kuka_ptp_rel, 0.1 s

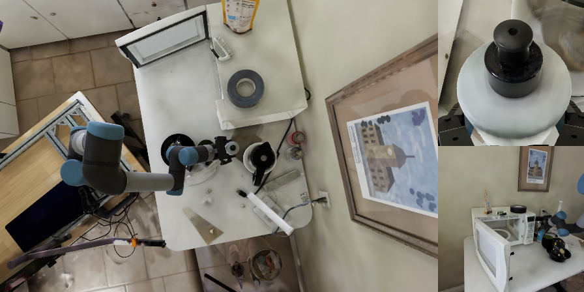R joints -199 -56 114 -191 -76 -14, 707 -44 128, 70 0 -71, 0 -100 0, 58. Camera 629 -106 1525, 1 6 -100, 97 -22 0

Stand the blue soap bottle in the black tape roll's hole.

PTP_REL {A1 -0.06, A2 0.00, A3 -0.03, A4 0.12, A5 0.04, A6 -0.04}
GRIP(18.0)
